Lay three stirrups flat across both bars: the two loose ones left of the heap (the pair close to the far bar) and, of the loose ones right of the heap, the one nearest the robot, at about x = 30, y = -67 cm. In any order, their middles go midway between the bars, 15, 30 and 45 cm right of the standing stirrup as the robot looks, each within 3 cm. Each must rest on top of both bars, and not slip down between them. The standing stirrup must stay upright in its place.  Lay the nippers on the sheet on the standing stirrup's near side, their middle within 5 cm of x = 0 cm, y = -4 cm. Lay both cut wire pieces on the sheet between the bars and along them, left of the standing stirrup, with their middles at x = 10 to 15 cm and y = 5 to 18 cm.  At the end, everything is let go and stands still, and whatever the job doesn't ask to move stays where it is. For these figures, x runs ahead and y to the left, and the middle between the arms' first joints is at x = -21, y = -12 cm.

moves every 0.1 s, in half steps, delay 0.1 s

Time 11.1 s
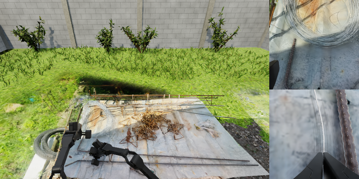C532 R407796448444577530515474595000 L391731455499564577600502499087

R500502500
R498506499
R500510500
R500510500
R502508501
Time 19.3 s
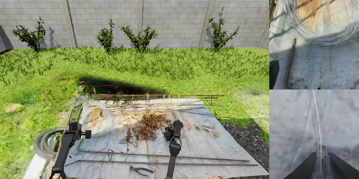C532 R573795481462592509483484597010 L391731455499564577600502500087

R500500500
R500500500
hold
hold
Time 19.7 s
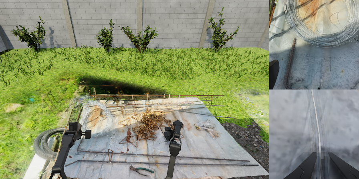C532 R572795481462592508483484597010 L391731455499564577600502500087

hold
R500504500501500498489
R500504500500500500489
hold
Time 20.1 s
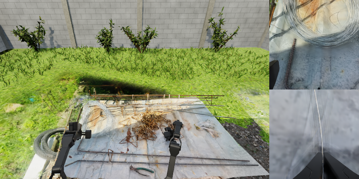C532 R572796481462592509482484597000 L391731455499564577600502500087

hold
hold
hold
R489460498
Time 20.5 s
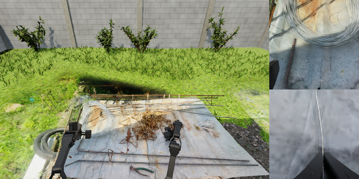C532 R572796481462592508482484597000 L391731455499564577600502500087

R482422495
R466406487504506501500
R453412481508514503500
R443420477508518503500
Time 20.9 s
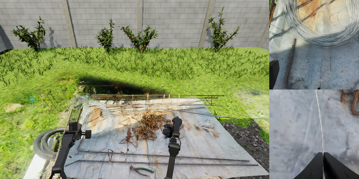C532 R566781479463592512487482597000 L391731455499564577600502500087

R440420475507520504500
R438422471507518504500
R439422472508520506500
R464454481505512503500
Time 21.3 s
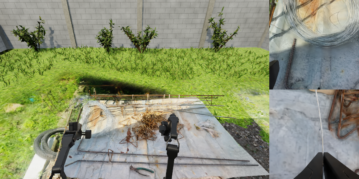C532 R553764474463590521501477597000 L391731455499564577600502500087

R487482494
R500498500
hold
hold
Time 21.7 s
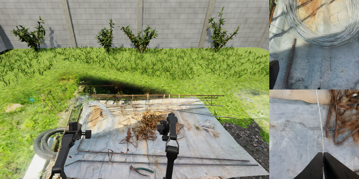C532 R553763474463590522502477597000 L391731455499564577600502500087

hold
R496500502
R481502511
R456506524
R432510534501502498500
R409512540503504499500
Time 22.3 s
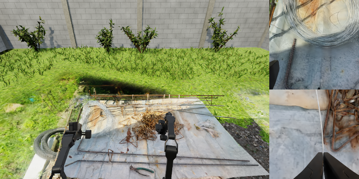C532 R543764478464590523502477597000 L391731455499564577600502500087

R385514544
R363514541505502503500
R343516535507504504500
R323516525507504507500
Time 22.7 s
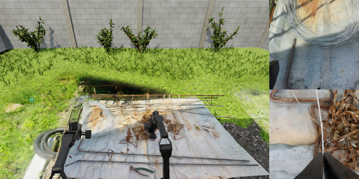C532 R519767485463589526504474596000 L391731455499564577600502500087

R306514511505504511500
R295512494505506515500
R289510475503506517500
R284510453504504519500
